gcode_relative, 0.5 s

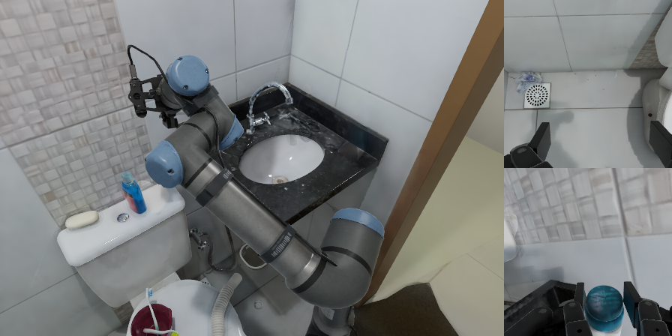R 645 -246 220, 76 -3 -64, 63 -21 75, 37. L 371 363 -70, 47 1 -88, 2 -100 0, 87. Camera -118 1 701, 60 -43 -68, -58 -81 1

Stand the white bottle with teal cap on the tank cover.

T1 G91 G1 X27.8 Y28.6 Z-45.8 A21.8 B-4.9 C-13.1 S0.5
T2 G91 G1 X0.0 Y0.0 Z0.0 A0.0 B0.0 C0.0 S87.5
